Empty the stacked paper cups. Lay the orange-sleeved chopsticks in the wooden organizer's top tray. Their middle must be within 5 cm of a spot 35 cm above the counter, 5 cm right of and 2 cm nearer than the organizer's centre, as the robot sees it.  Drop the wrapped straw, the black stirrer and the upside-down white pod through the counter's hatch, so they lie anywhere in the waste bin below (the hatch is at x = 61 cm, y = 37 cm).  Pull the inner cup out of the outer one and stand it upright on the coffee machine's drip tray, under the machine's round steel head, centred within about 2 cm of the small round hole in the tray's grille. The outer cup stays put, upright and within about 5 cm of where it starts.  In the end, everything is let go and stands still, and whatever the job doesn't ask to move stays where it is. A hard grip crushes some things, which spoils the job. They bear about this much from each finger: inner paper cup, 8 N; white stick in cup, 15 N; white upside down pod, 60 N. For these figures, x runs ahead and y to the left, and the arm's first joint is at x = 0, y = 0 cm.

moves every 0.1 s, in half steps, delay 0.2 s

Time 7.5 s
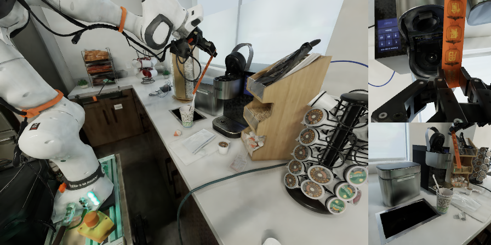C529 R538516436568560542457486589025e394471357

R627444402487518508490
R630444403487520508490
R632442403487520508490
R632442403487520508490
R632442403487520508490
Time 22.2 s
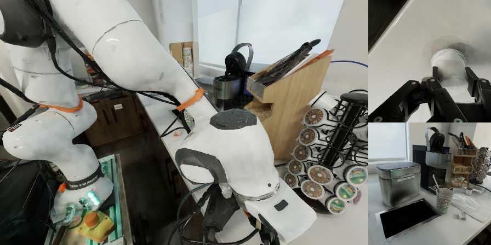C529 R545607290534593486540499592039e436483340

R415436656499462506490
R408456678499454506490
R407464684499450506490
R409464682499448504490
R410460677499448504490
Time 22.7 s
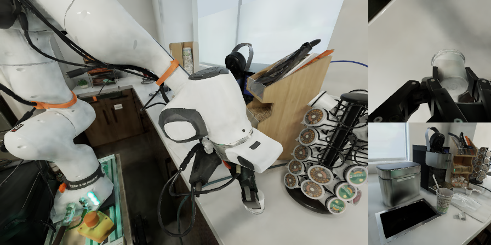C529 R537595317535593494519499598039e420475347

R412460675499448504490
R414458675501450504490
R416460674500450502490
R418460674500450502490
R417462672500450502490
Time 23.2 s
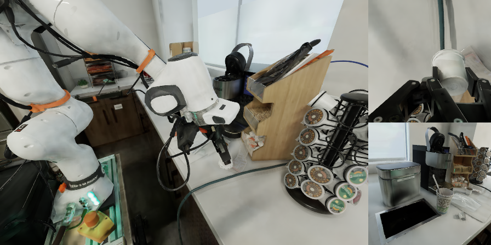C529 R526590351535594505486500599039e405471352

R419462670501450504490
R421462669501450504490
R425462667500448502490
R426462666498448502490
R428464666498450502490
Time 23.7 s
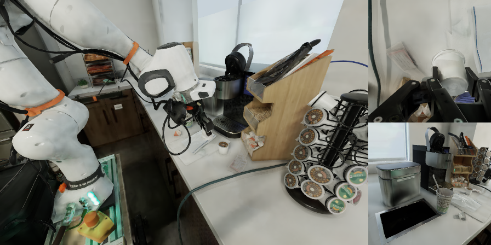C529 R516585382532594514458500591039e394471353

R428466664499450504490
R430464666501452504490
R428466664501454504490
R426468662501456504490
R417476660499458504490
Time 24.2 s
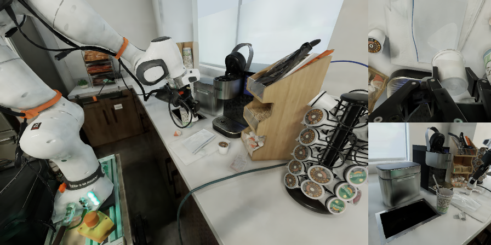C529 R502580418526593524430501571039e390471354

R411482657499460504490
R408492653499464504490
R407498649499468506490
R423510645499474506490
R441518642499478506490
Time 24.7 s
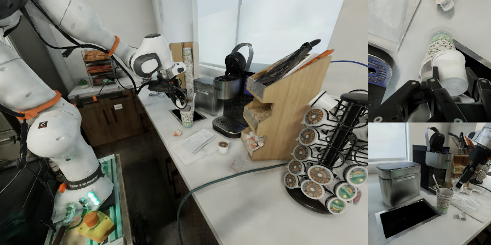C529 R486577444521593530415502553039e391471356

R472534638499482504490
R499548638499486504490
R535566634498490502490
R557580632498492502490
R575590633498494502490
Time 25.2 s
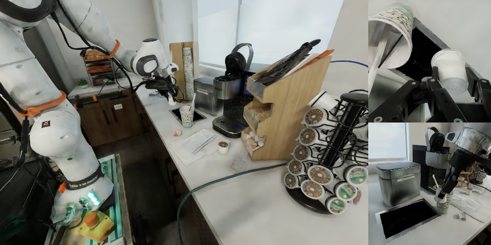C529 R475583470514594532407501538039e403473366

R583596634498494502490
R582592626
R581586618500496502490
R566566592
R555546572
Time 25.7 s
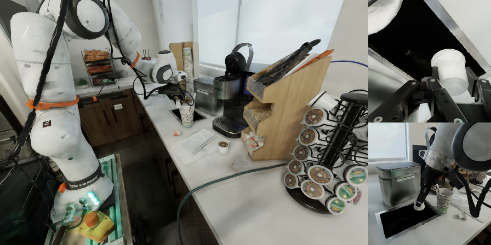C529 R486598490510594533405499532039e425482380

R540524546
R527508528
R518500513497504494519
R515496506495504495519
R512496502495504497519
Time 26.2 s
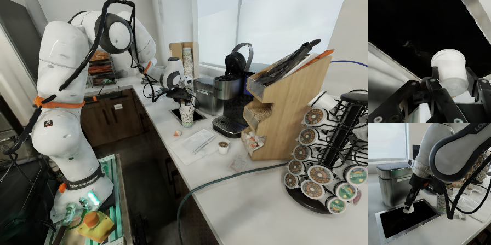C529 R491605499509594534405498530039e434490388

R512498500495504497512
R510500498
R506502497
R502504498
hold
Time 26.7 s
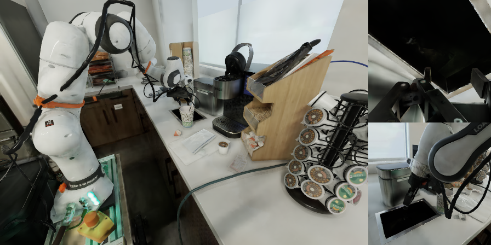C529 R493604499511594533405500532058e434490388

hold
hold
hold
hold
hold
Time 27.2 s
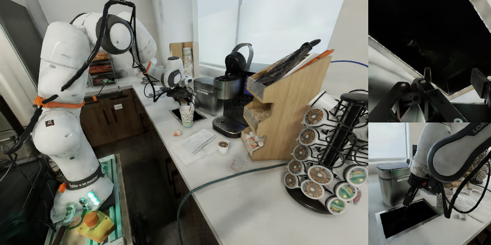C529 R493604499511594532405500532058e433489388

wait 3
R490490489502496500500
R483480483
R457454459504488499500
R434430434506480499500
R413408407508476499500
R404398386510474496500
R411402369511476494464
R421412355511478492464
R445428343512480490468
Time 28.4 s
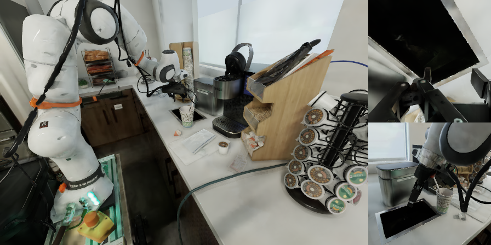C529 R482592494505592539402496522056e425482379

R463440338514484487477
R486452334518488487486
R503460333520492488500
R513466336524494488500
R515468345527494489500
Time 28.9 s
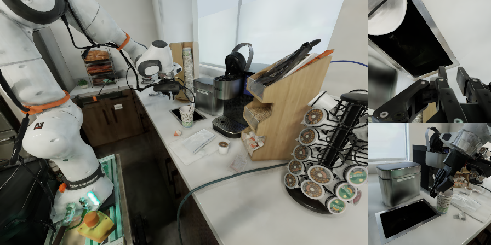C529 R475578470502587550401496510022e400472364

R519482381533494490500
R520494414537496490500
R523510454539496489500
R525524482537498492500
R522526496529498493500
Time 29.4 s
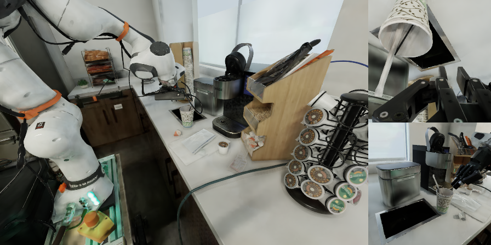C529 R481574450503574567400498507022e390471356

R518526501521500494500
R514520500511500494500
R510512498507500495500
R508504499503502495500
R508500499503502495500
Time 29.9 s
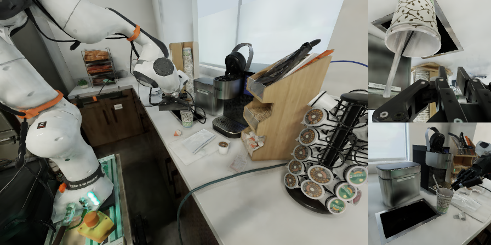C529 R483577450503566575400498506022e394471356

R508500497503502495500
R509502494503502495500
R509504492
R505506493
R503506493
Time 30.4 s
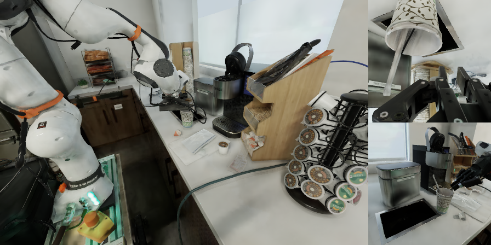C529 R483577451504564577400499506022e395471356

R499506496
R499504496
R499504496
R499502496
R499502496
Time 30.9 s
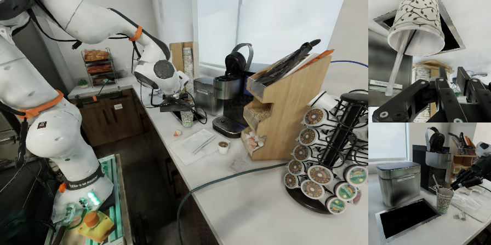C529 R484577451504564577400499506022e395471356

hold
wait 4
R499502504506500499500
R501508508510500498500
R502516514522500498500
R505526519531500501500
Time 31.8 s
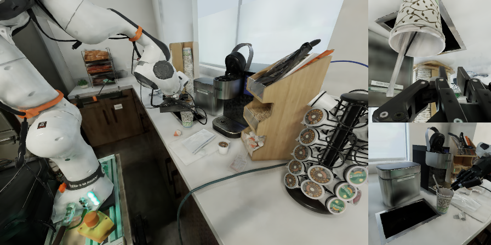C529 R484578450505563577400500507022e396471356

R506532523535498502500
R510536525537496502500
R512534522531496503500
R513530520525498502500
R513526518516498501500
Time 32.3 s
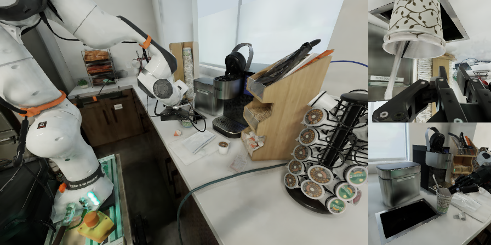C529 R484582453507549587400500508022e402471358

R515520518510498500500
R515510516508498501500
R517504515508498501500
R517498515508498501500
R516494513508498501500
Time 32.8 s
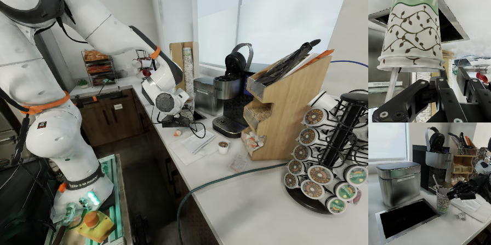C529 R484589455506545589400499507022e409472361

R514492512506498501500
R514492512506498501500
R514492510506498501500
R514492510506498501500
R513494508506498501478
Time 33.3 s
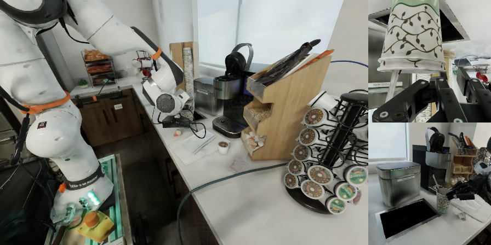C529 R484589455506544590400499507022e410472362

R511498502504500501478
R506502499502500500482
R502502500500500500491
hold
hold
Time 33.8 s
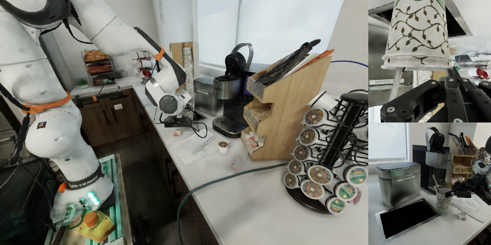C529 R486588456505542591400498507001e411473362

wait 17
R498492498
R497482496
R499454496
R499428496
R499388494
R497358492498500500499
R497342492
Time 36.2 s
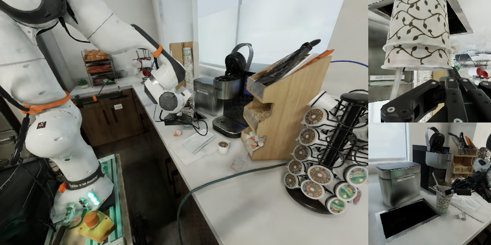C529 R487582457505542591400499506001e406472360

R495336493496500499499
R495366493
R495400493
R497444494
R499478494
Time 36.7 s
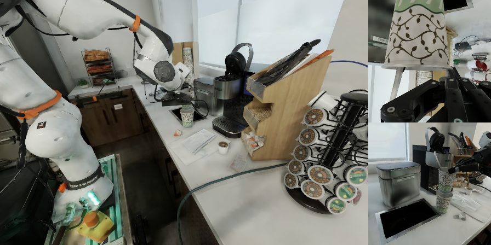C529 R486556456506543590400502506001e391471353

R501496496
R502502498
R502502498
R502502498
hold
